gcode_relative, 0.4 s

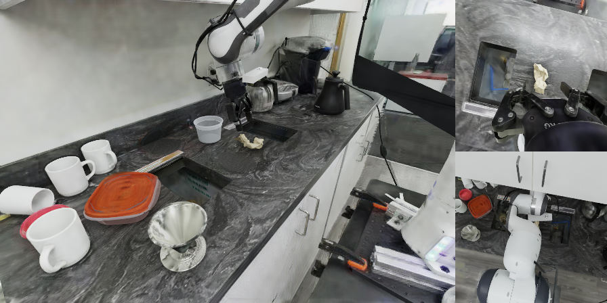R 575 -9 87, -29 -7 -95, -24 97 0, 86. Camera 134 575 402, 59 -64 -50, -75 -66 -4

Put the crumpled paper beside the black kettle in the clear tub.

G91 G1 X-0.8 Y-0.5 Z-50.2 A-0.1 B0.1 C-0.2 S79.8
